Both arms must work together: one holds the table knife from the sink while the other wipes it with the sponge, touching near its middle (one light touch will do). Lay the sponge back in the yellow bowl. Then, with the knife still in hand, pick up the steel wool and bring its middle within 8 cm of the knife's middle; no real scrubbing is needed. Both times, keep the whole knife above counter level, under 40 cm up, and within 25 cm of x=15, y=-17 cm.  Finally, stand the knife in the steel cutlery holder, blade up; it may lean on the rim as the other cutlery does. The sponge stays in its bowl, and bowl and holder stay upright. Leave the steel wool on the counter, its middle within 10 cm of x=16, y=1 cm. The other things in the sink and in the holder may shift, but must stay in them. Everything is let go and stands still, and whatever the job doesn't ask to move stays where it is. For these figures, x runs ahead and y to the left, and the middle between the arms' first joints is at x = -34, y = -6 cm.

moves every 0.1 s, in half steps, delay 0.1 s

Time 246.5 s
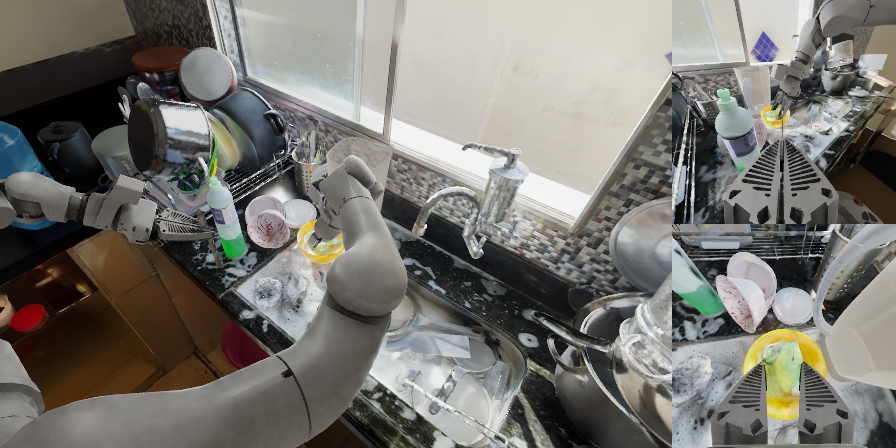C545 R489689421475590537577495563069e503602308 L425658399586548517520499402002e293606323

R499506498499498498512
R499504498
hold
hold
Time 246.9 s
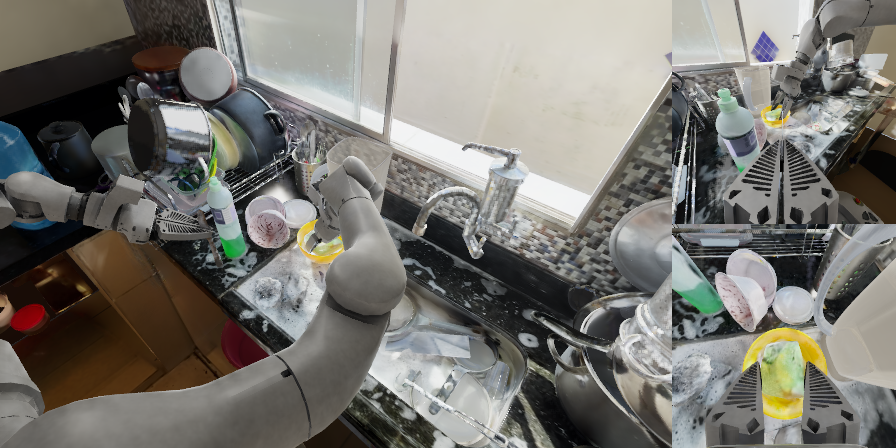C545 R489689420476590536577495564081e503601308 L425658399586548517521499402002e293606323

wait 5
R500470500
R500442500
R494436489496514500500
R482442481489528500500
R474468471483538500507
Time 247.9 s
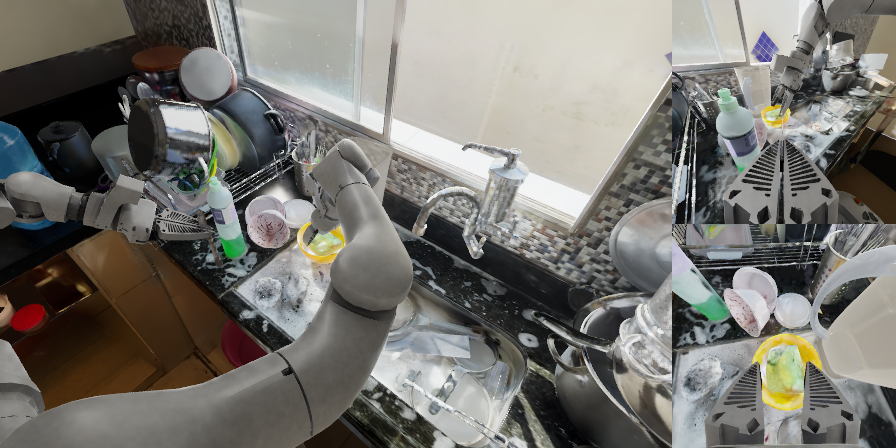C545 R487678418481592535584497554082e502598310 L425658399586548517521499402002e293606322

R469486469480542499507
R466502466482534498506
R468508467485528499500
R481502477489522500500
